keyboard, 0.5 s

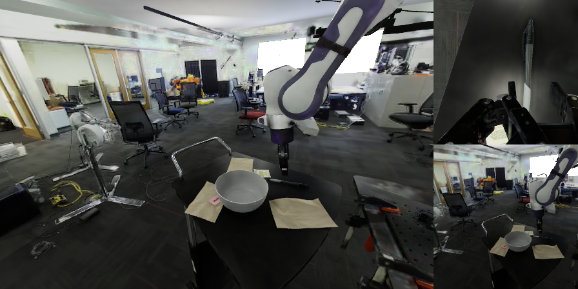R 233 357 535, 17 98 -6, -35 1 -94, 44. Camera 420, -2 42 91, 100 5 0

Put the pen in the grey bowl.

> d2 f11 s2
